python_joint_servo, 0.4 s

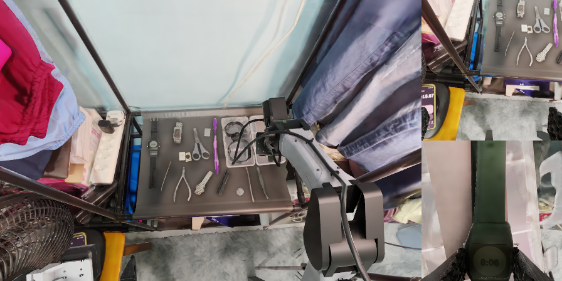R joints 0 117 83 -41 9 8, 436 -220 22, 24 -16 -96, -19 -98 12, 38. L joints -10 40 76 -83 -7 -8, 149 185 300, 69 0 -73, 0 -100 0, 94. Camera 152 8 754, 41 -5 -91, -11 -99 0
right.servo_j([-0.006, 2.049, 1.443, -0.712, 0.161, 0.136])
right.gripper.move(0.038)
left.servo_j([-0.176, 0.699, 1.334, -1.448, -0.113, -0.135])
left.gripper.move(0.094)

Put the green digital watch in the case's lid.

right.servo_j([-0.006, 2.052, 1.439, -0.714, 0.159, 0.136])
right.gripper.move(0.053)
